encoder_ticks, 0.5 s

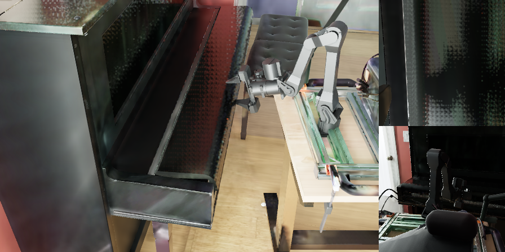R joints -30 96 17 60 -9 84, 341 -162 66, 89 -32 -33, -32 7 -94, 83. Camera 462 1209 918, 3 -80 -60, -100 -3 0
1708,3137,2237,2731,1940,3005,83

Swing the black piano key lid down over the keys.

1708,3178,2221,2773,1943,3005,82
